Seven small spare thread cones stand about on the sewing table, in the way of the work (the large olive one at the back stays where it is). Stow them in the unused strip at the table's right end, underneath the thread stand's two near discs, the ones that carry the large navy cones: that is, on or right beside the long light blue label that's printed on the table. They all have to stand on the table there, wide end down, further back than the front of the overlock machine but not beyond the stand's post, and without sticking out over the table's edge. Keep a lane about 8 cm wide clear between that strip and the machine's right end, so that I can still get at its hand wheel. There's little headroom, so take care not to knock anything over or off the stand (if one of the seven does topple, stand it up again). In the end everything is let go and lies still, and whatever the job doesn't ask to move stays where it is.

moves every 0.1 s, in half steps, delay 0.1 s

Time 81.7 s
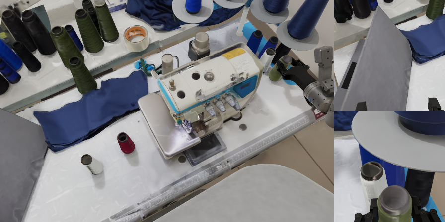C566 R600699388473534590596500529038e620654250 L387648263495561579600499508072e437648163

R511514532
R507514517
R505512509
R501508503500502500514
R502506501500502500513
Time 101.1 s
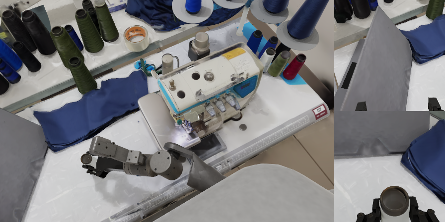C566 R438700301411542517519500598032e576671261 L387648263495561579600499508072e437648163

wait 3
R520494496500502500490
R540490490500504500490
R580488481498508499490
R608486474498512499490
R628492468498516499490
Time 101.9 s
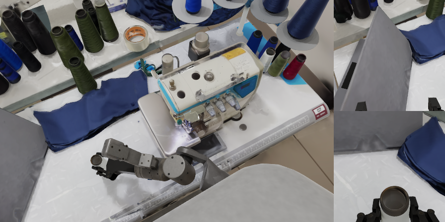C566 R453696298412541522524500597032e587668255 L387648263495561579600499508072e437648163

R638496466498516499490
R643500466499516497490
R641502470499516497490
R631504476496516498490
R625506484496516498490
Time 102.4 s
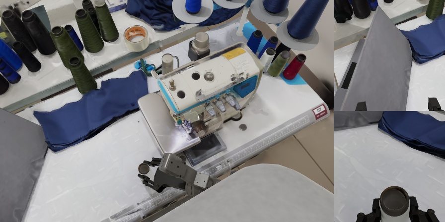C566 R487695292416541535539500592032e616654240 L387648263495561579600499508072e437648163

R621506502499518497490
R619508515499520497490
R617506534499522497490
R616506544497524496490e536426466
R613504556499524497490e524436465
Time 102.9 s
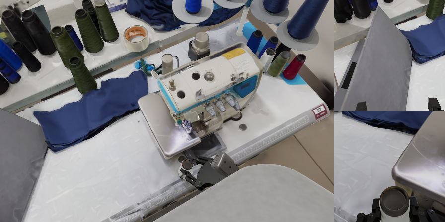C566 R519695300425541552557501582032e632633232 L387648263495561579600499508072e437648163

R611506560499526497490
R615506570500526496490
R619508577500528496490
R619506581502528496490
R617506580501528498490
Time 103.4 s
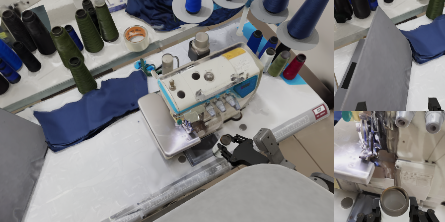C566 R545694317439541567574501567032e635624228 L387648263495561579600499508072e437648163

R615506579499526497490e490498475
R612506580500526496490e484508477
R613504587502530496490
R608502589501528498490
R595502588501526498490
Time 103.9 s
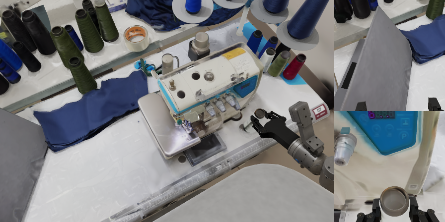C566 R572695339458542580589501546032e634626226 L387648263495561579600499508072e437648163

R586502590501524498490
R571504596501524498490
R565504604501526498490e483562541
R551506602501524498490e478566547
R546508598503522499490
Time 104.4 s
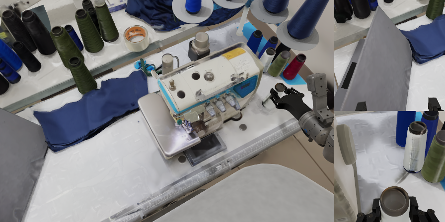C566 R590697363477543588597500525032e631636235 L387648263495561579600499508072e437648163

R535514583502518501490
R531518575500516500490
R522518552500512500490
R516516536500508500490
R509518518
